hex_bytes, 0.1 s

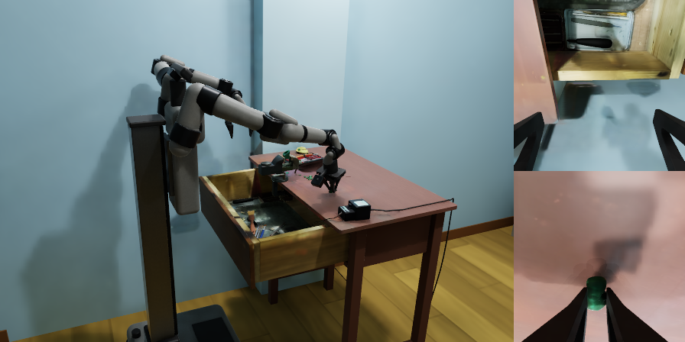R 308 700 1702, 16 97 19, -73 -1 68, 15. L -73 562 2030, 0 100 1, -93 0 -38, 89. Camera 722, 0 34 94, 100 0 0

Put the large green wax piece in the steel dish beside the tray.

7F87FA7EB800800800FFF800800800800800800034
